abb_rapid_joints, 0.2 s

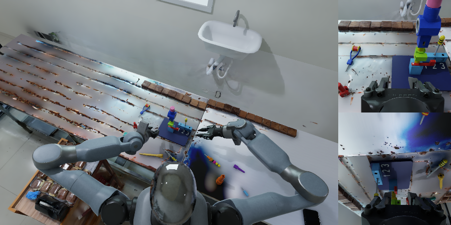R joints -125 -19 89 107 -106 26 38, 481 -139 144, 27 70 -66, -91 40 6, 34. L joints 125 29 -92 -130 -126 20 -46, 493 120 131, 65 -26 -71, -37 -93 0, 43. Camera -125 12 1229, 56 2 -83, 7 -100 2
T_ROB_R: MoveAbsJ [-125.3,-19.5,89.4,106.5,-106.3,25.5,38.0], vmax, fine, tool0;
T_ROB_R: g_MoveTo 33.9;
T_ROB_L: MoveAbsJ [124.9,28.6,-91.6,-130.0,-126.3,19.8,-46.4], vmax, fine, tool0;
T_ROB_L: g_MoveTo 42.8;

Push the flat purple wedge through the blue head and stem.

T_ROB_R: MoveAbsJ [-122.0,-19.3,89.0,107.1,-109.2,32.0,40.5], vmax, fine, tool0;
T_ROB_R: g_MoveTo 33.5;
T_ROB_L: MoveAbsJ [124.9,28.1,-91.4,-129.6,-125.9,20.0,-46.1], vmax, fine, tool0;
T_ROB_L: g_MoveTo 43.6;
